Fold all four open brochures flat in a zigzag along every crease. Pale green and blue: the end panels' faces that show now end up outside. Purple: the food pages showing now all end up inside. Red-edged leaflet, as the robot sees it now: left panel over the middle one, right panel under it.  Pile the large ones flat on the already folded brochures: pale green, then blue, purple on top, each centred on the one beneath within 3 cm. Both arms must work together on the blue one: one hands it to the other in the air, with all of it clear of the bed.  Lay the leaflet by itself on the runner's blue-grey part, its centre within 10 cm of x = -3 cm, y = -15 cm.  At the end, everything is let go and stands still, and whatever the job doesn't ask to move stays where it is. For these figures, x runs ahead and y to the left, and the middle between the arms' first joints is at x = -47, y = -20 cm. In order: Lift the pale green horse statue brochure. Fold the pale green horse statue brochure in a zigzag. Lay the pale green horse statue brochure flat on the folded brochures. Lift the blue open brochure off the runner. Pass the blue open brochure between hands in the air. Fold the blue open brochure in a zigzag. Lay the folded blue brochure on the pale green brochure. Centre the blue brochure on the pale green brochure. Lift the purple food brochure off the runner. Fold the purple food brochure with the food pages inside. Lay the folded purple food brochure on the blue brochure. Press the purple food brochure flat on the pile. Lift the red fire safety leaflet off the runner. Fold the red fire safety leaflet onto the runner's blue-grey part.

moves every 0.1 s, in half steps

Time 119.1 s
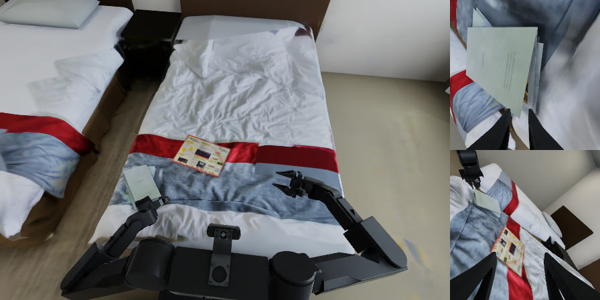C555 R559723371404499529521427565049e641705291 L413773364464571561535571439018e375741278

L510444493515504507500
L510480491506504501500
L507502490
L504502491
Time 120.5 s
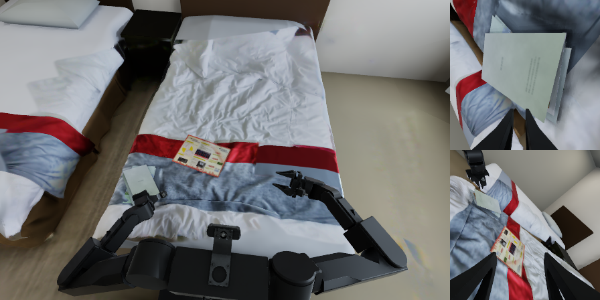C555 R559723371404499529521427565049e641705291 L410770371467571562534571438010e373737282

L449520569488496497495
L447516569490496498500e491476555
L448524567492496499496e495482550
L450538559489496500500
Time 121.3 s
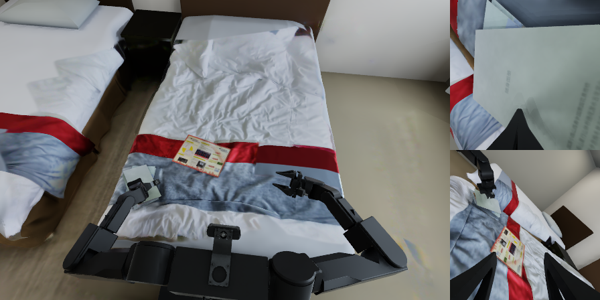C555 R559723371404499529521427565049e641705291 L398782388468576557537565434000e373737294

L499546497495498498500
L495530502
L496532498
L500528496
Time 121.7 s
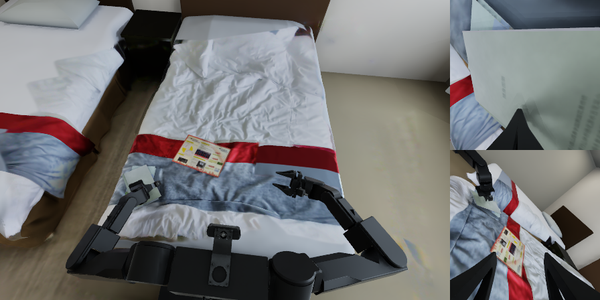C555 R559723371404499529521427565049e641705291 L398786388469576557537565434000e375739294

L498518495
L497488497
L497464497
L499444502
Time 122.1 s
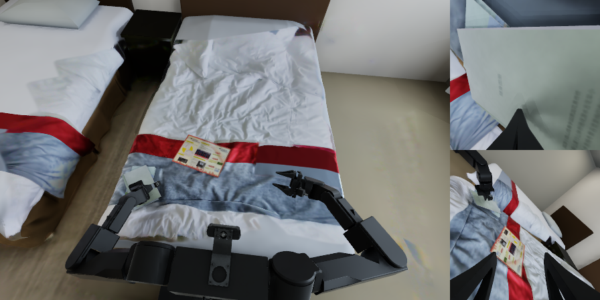C555 R559723371404499529521427565049e641705291 L398785386469578554538562432000e374738294

L498428510
L499448513
L502470514
L501490507
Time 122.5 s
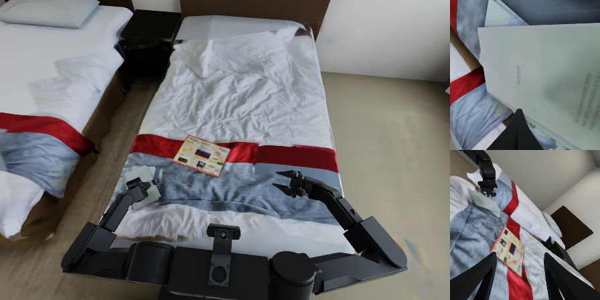C555 R559723371404499529521427565049e641705291 L398778387468578555538563432000e373735294

L501490507
L501490507
L501492507
L502492505
L501496503
hold
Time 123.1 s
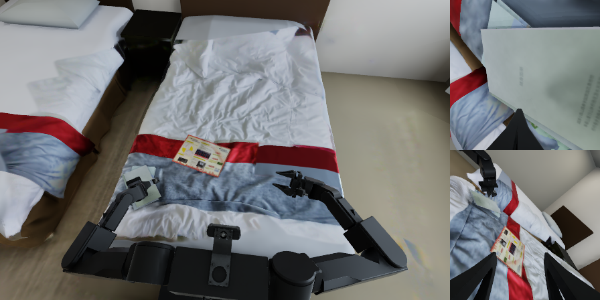C555 R559723371404499529521427565049e641705291 L398777388469577555538563433000e373735295

hold
hold
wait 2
L526498520504516506514
L552496541506534511507
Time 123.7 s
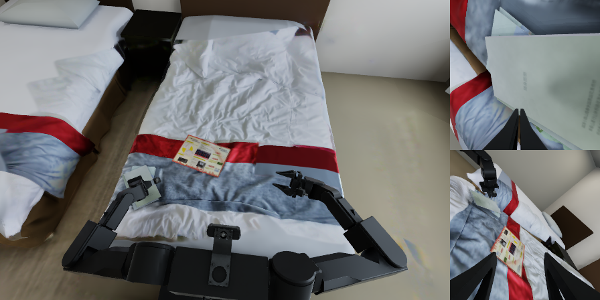C555 R559723371404499529521427565049e641705291 L401776390471575559530566431005e373735297

L589496566511552516511
L608498581514564522505
L614504577517560510513
L599508568519552502510
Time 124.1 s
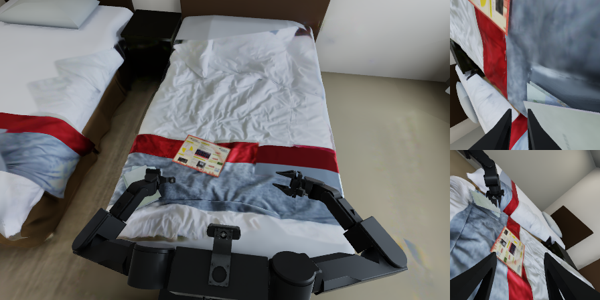C555 R559723371404499529521427565049e641705291 L422773406494562578490578438018e377736309

L572512554517542490514
L565510546517534477510
L548524550513528480511
L547540556508524482507
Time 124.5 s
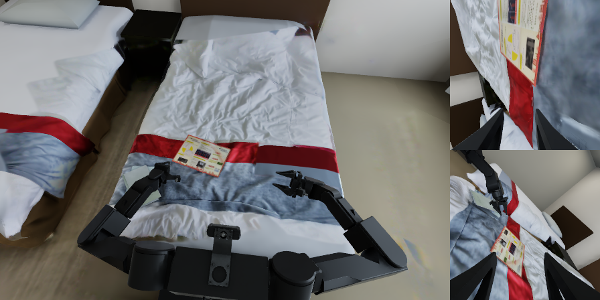C555 R559723371404499529521427565049e641705291 L437772417525549583487587453034e380738315

L530556555502510490500
L514566548
L505558533
L503544523
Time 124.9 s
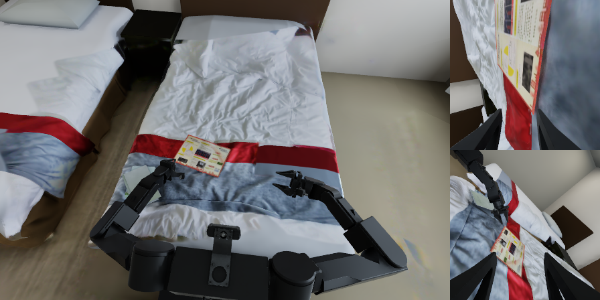C555 R559723371404499529521427565049e641705291 L440780425529547583488588454035e386742321

L500526511
L499516506
L502512501
L502512501
L502512501
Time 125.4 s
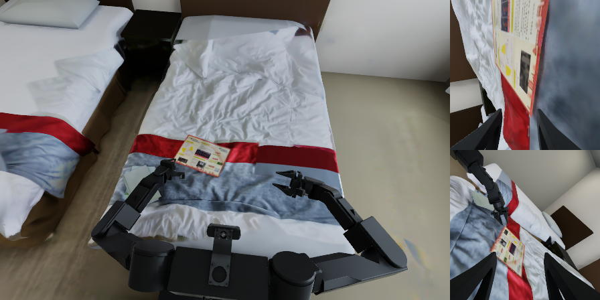C555 R559723371404499529521427565049e641705291 L440782426528548583488588454035e387743322

L502512501
L502510501
L502506501
hold
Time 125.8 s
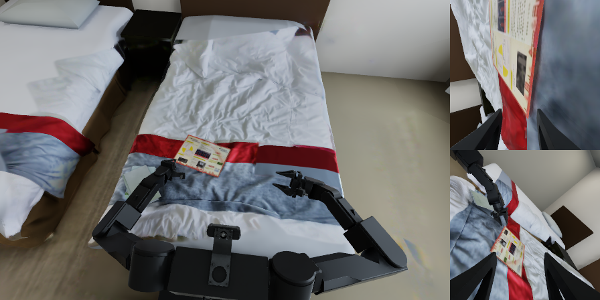C555 R559723371404499529521427565049e641705291 L440783426528548583488588453035e387743322

hold
hold
L503506503502504501500
L504510506501508503500
L503516508500508504500
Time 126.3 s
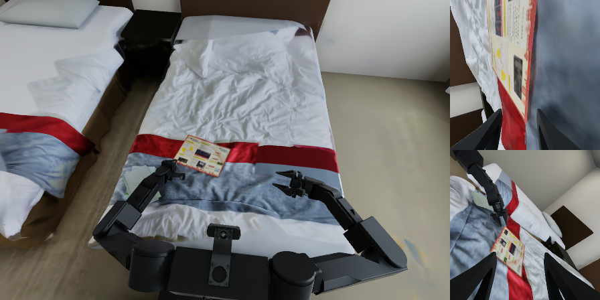C555 R559723371404499529521427565049e641705291 L441784427531548582485588455035e388743323

L502512510502506505500
L505510513
L507504518
L507504518
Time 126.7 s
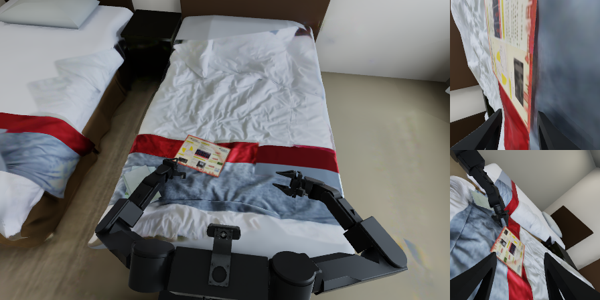C555 R559723371404499529521427565049e641705291 L442785430532547582483588456035e390743325

L505504518
L505504518
L507506518
L504506511
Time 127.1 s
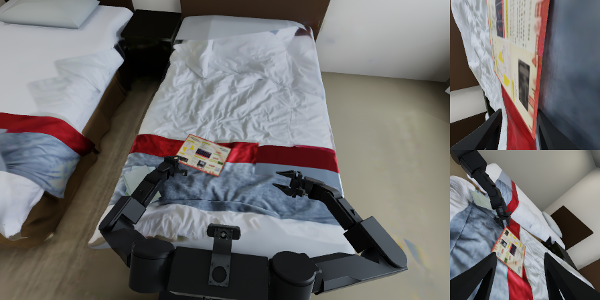C555 R559723371404499529521427565049e641705291 L444785433532547582483588456035e392744328

L501506503
L497508497497500501464
L499508497498500499464
L498504499498500499479
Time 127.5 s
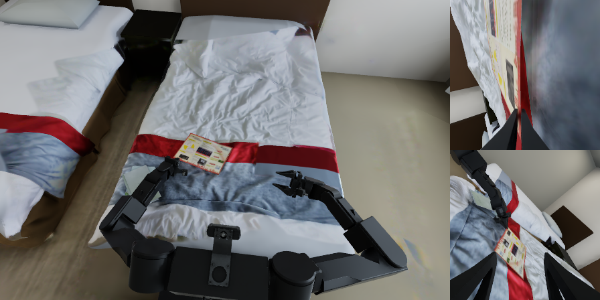C555 R559723371404499529521427565049e641705291 L444785433532547582483588456004e392744329

L496504498
hold
hold
L498476499508500497497
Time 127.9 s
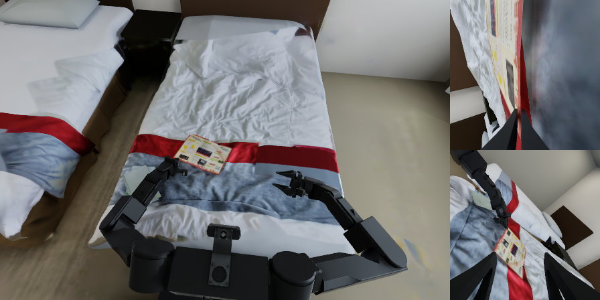C555 R559723371404499529521427565049e641705291 L444785434532547582483588456004e392744328

L497452501518500493497
L500434500524500491497
L500436491522500490498
L499464488513502495498
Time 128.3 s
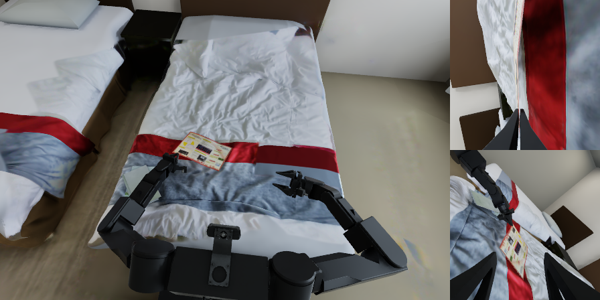C555 R559723371404499529521427565049e641705291 L444774435534533588489594469001e391744327

L500488489
L500500491
L499500493
L500500491
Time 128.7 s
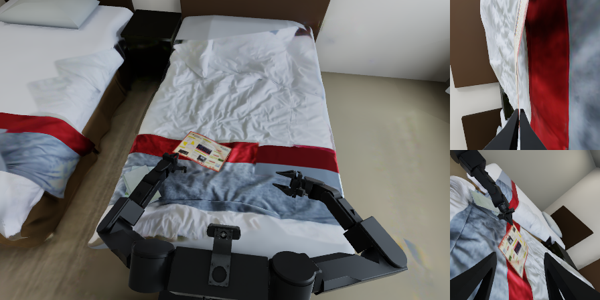C555 R559723371404499529521427565049e641705291 L444774434535532588489595470001e390744326

L498498495
L499498497
hold
hold
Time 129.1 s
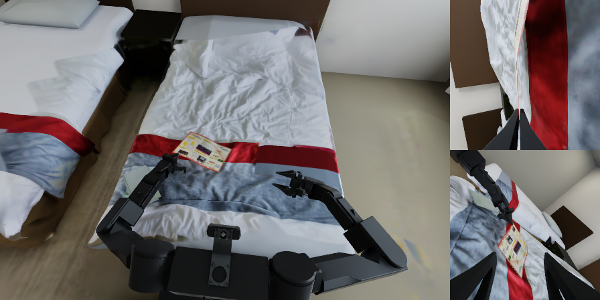C555 R559723371404499529521427565049e641705291 L444773434535532588489595470001e390743325

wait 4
R497500501495502502500 L501490498506504507499
R493502501489502504500 L504480495511508514499
R487502499482500507505 L511466490521516527499
R484502502474500508505 L520456485529522537499
